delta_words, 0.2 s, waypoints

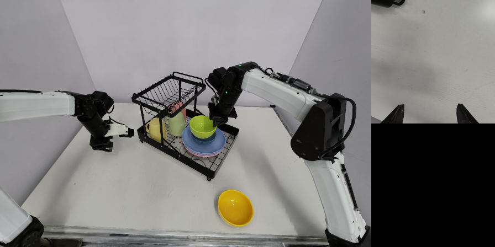R 129 437 500, -16 97 17, -99 -14 -10, 5. L -304 498 445, -1 97 25, 20 24 -95, 59. Camera 591, 1 66 76, 100 -1 0

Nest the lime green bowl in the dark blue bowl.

R right 10 down 1 away 13 tipaway 1 cw 2 tipright 1 close 5 L right 0 tipaway 0 open 1
